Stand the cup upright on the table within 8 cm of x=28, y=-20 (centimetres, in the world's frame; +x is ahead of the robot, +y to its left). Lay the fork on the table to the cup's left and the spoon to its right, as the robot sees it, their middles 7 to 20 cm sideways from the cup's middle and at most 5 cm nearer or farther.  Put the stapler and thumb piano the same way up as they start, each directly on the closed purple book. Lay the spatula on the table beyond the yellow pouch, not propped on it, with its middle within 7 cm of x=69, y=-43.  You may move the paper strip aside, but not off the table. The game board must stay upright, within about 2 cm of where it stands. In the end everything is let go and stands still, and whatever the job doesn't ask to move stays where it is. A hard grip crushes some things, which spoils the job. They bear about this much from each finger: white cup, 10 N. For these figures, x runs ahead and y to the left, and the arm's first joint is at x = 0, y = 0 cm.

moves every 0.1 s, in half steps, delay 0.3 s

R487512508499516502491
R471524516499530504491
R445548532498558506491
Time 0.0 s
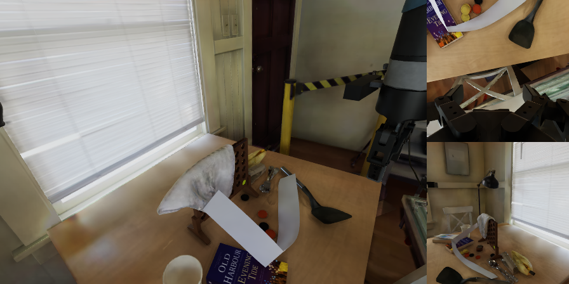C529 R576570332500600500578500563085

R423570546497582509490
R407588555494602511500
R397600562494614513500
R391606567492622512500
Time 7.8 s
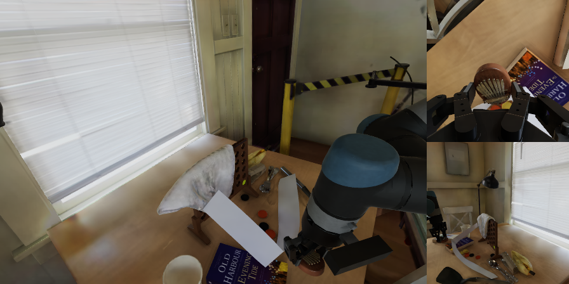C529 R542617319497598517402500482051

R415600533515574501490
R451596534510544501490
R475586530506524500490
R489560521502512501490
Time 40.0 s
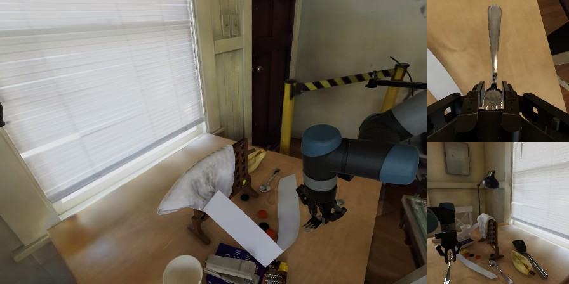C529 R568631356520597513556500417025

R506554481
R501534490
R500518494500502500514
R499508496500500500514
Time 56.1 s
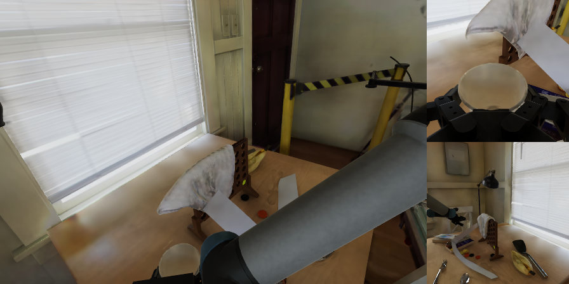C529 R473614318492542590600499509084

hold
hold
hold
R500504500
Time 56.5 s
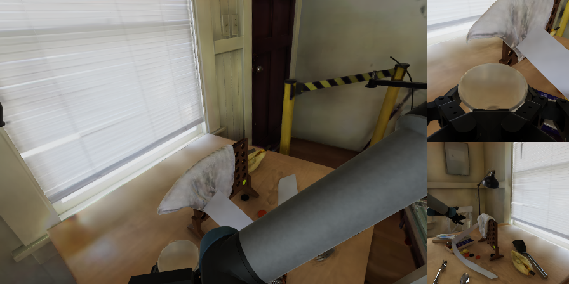C529 R473611319492542590600500509084

R522486497500504500500
R544470494500506500500
R589438492500514500500
R626412490500518500500
R664400496498522499500
R689394503498526499500
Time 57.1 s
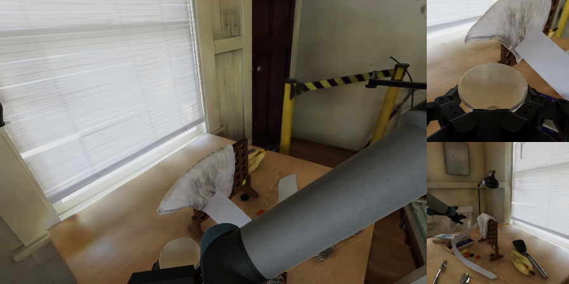C529 R475609319493542591600500508084

R709408520500526500500
R721424534500528500500
R724450555500526500500
R725474572500526500500
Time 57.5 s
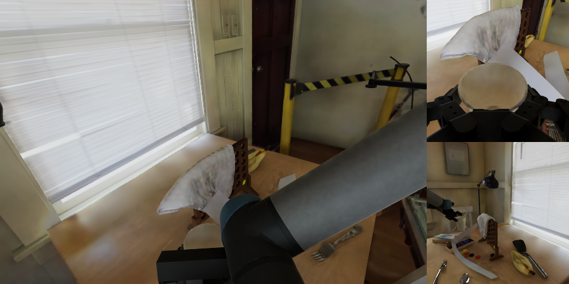C529 R492597319501542591600500499084

R721500589501524498500
R717522601501522498500
R712536610501520498500
R706546614500520500500
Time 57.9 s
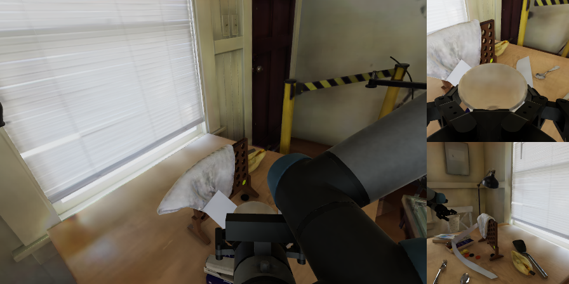C529 R517590325511542590599501488084

R697552617500520500500
R686556618500522500500
R672558617498522499500
R661560618499522497500
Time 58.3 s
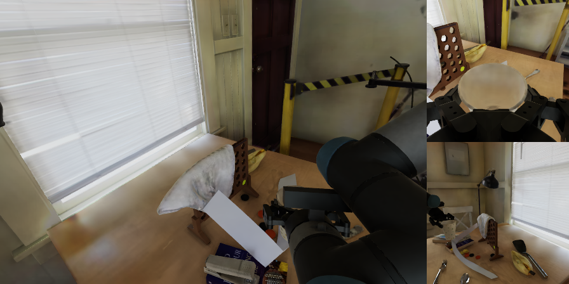C529 R542593338519542589598500479084

R647562615499522497500
R639562614501522498500
R628566609501522498500
R620568606501522498500
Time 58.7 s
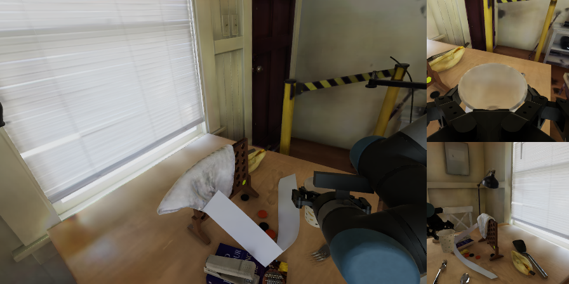C529 R563599352526542587596501471084

R596580583500516500500
R576590564501512498500
R550596538499508497500
R531600521
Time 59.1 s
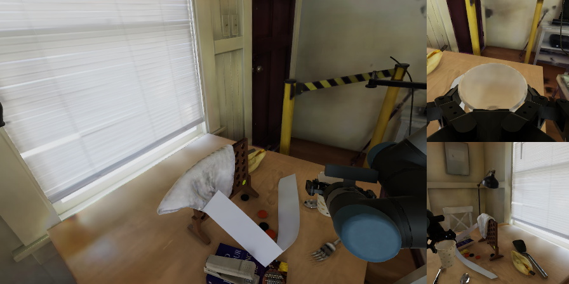C529 R578606366534542584592501462084

R518588508
R512574502
R509574499
R507576498
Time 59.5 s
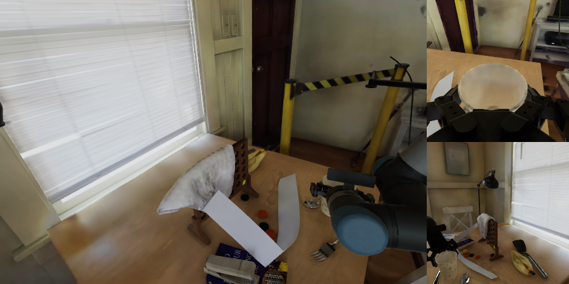C529 R584617372538542582591501458084

R505580497
R505584497
R505566497
R505548497
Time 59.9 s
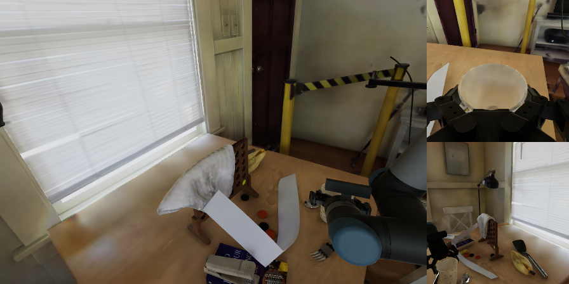C529 R585625373538542582591501458084

R507530498
R505518497
R505510497
R505504497
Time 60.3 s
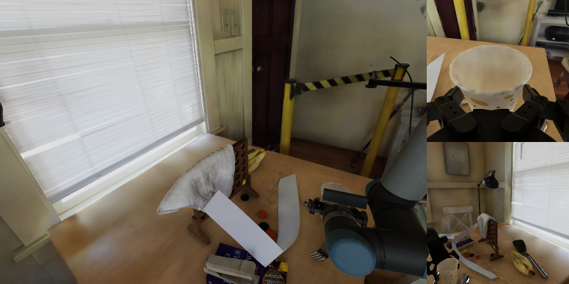C529 R585633373538542582591500458084

hold
hold
R500496500
R498496499
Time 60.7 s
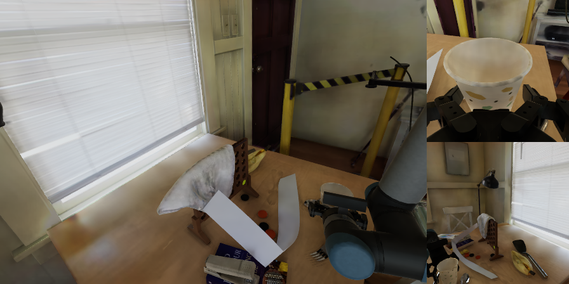C529 R586635372538542582591500458084

R497496501
R497496501
R497496501
hold
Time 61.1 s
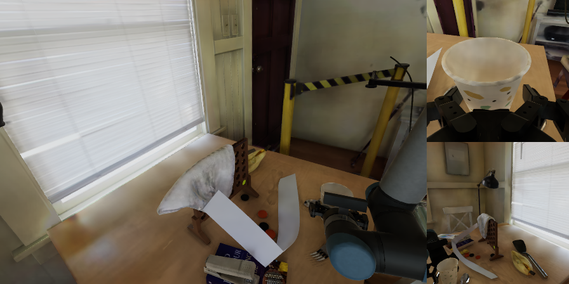C529 R586635372539542582591499458084

hold
hold
hold
hold
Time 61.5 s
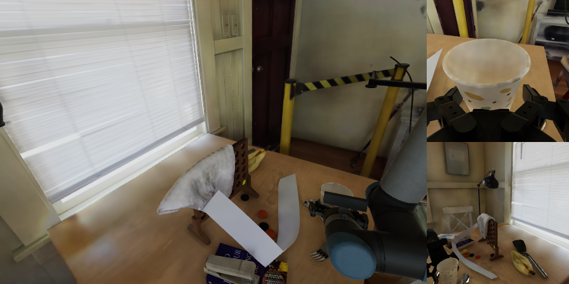C529 R586635372539542582591499458084

R486498478
R474496458
R459482433
R448468415
R452432416
R459398423
R469388437
